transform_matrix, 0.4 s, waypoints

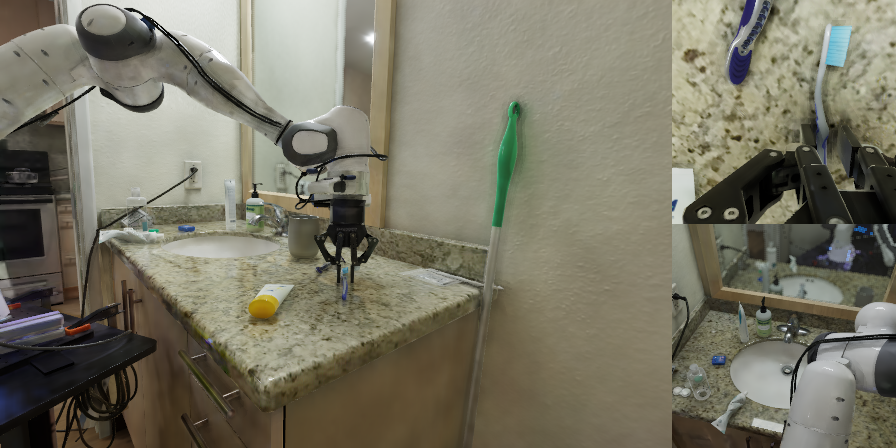R 375 -606 13, -7 -4 -100, 38 -93 0, 24. Camera -269 -847 228, 91 38 -15, 39 -92 3
matrix: 0.922 0.380 -0.075 0.375 0.378 -0.925 -0.035 -0.606 -0.082 0.004 -0.997 0.013; gripper: 0.024

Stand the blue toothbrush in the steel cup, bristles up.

gripper: 0.000
